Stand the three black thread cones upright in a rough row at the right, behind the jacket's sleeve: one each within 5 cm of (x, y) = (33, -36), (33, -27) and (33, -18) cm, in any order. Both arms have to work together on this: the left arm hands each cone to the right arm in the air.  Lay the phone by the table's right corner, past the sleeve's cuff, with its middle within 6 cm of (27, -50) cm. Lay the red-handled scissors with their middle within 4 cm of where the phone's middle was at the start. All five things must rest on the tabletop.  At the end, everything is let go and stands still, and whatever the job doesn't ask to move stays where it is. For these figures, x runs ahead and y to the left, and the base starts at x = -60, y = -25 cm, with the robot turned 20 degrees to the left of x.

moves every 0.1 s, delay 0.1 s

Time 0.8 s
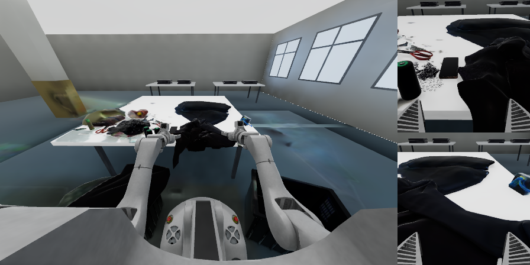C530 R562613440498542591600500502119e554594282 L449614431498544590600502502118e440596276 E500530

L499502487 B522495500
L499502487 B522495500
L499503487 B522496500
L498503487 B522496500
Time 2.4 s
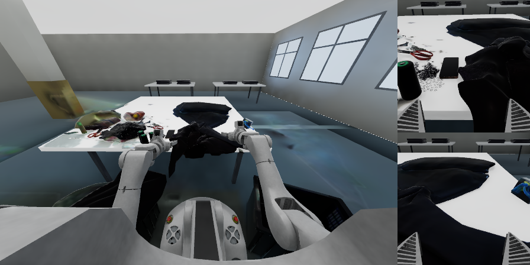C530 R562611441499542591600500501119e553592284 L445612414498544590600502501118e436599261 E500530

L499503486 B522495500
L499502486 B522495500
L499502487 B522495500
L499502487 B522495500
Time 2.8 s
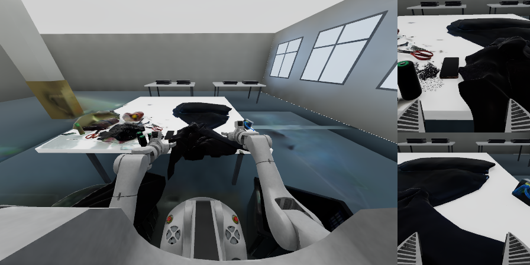C530 R559609441499542591600500501119e550590283 L442610409498544590600502501118e433598256 E500530

L499503487 B522495500
L499503487 B522495500
L499502487 B522495500
L499502487 B522495500
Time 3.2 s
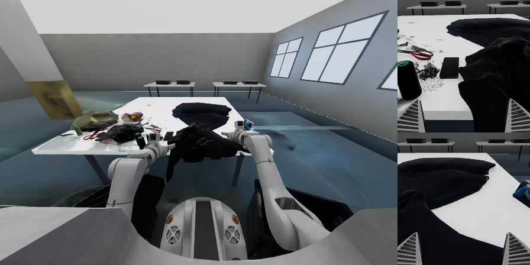C530 R559609437499542591600500501119e549591279 L440611400499544590600502500118e431599248 E500530

L499502487 B522495500
L499502486 B521496500
L500502486 B521496499
L500502487 B521496499
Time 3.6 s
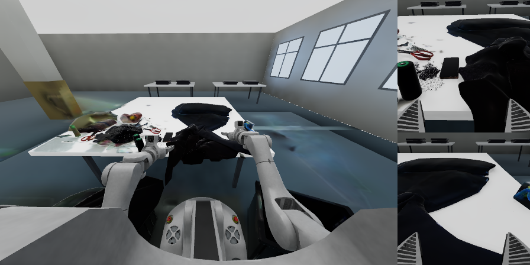C530 R561609443500542591600500500119e550590285 L441610402500544590600502500118e432598250 E500530

L499502487 B522495500
L499502487 B522495500
L499502487 B522495500
L500502487 B522495500
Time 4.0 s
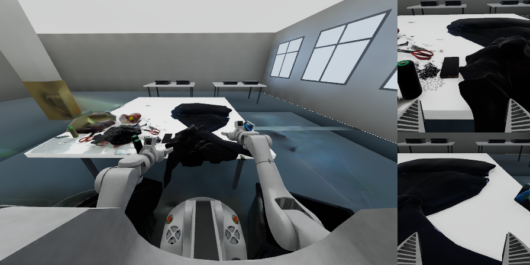C530 R559611442498542591600500502119e552592284 L439613393497544590600502502118e434600241 E500530

L500501487 B522495500
L499500488 B522495500
L499500488 B522495500
L500500488 B522495500
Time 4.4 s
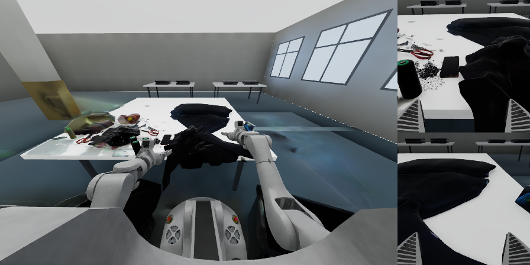C530 R563611441498542591600500502119e555592283 L442613388498544590600502501118e436599235 E500530

L500500487 B522496500
L499500487 B522496500
L499501488 B522496500
L500501488 B522495500
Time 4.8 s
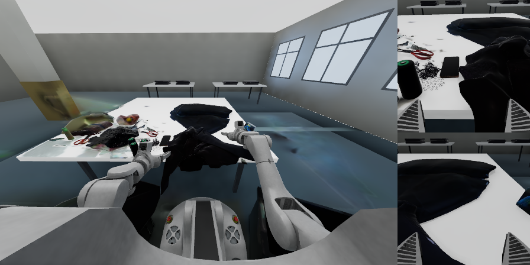C530 R561612437499542591600500501119e551593280 L438613381499544590600502500118e432599227 E500530

L500500487 B522495500
L500500487 B522495500
L500501488 B522495500
L500501488 B522495500
